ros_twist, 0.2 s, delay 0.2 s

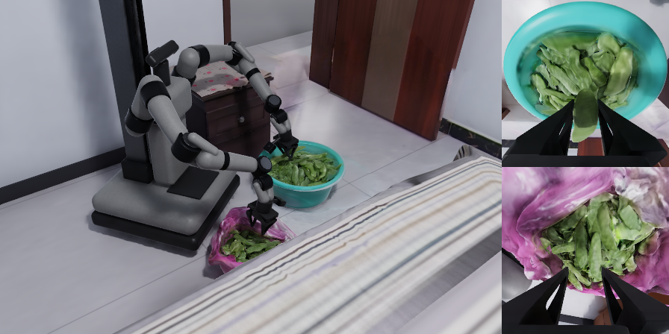R 425 -176 192, -16 -10 -98, 90 -43 -10, 53. L 408 278 236, 11 14 -98, -82 57 -1, 37. Camera 827 -1398 1346, -27 78 -56, 94 33 0

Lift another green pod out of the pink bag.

right_twist: {linear: {x: 0.069, y: -0.047, z: -0.089}, angular: {x: 0.12, y: 0.28, z: 0.04}}
right_gripper: {position: 0.048}
left_twist: {linear: {x: 0.001, y: 0.001, z: 0.002}, angular: {x: 0.01, y: -0.01, z: 0.02}}
left_gripper: {position: 0.034}
